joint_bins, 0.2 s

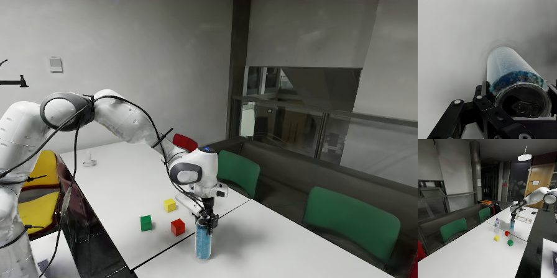R joints -4 28 -20 -110 11 135 -29, 573 -237 132, -3 -1 -100, -1 100 -1, 66. Camera 94 -772 751, 64 70 -31, 74 -67 3

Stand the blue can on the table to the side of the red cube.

128 128 128 129 129 127 127 190
